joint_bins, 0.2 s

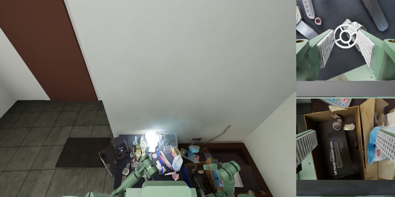R joints 122 -85 72 133 15 -145 -150, 316 -438 146, 29 -1 -96, -1 -100 1, 85. L joints -95 -123 152 -95 15 127 -27, 297 77 55, 2 1 -100, -51 -86 -2, 38. Camera -54 68 1280, 71 -1 -71, 0 -100 2

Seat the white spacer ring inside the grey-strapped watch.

128 128 128 128 128 128 128 255 103 124 118 164 105 108 98 107
